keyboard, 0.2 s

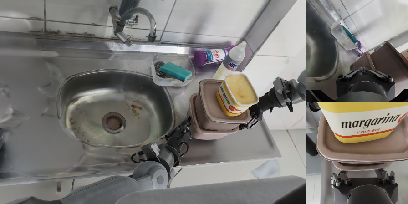R 505 771 543, -46 89 1, -10 -6 99, 80. L 348 768 519, 49 12 87, 45 -88 -13, 0. Camera 849, 22 79 57, 96 -27 0

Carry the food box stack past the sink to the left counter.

R> a28 s3 q3 L> a26 s9 q2
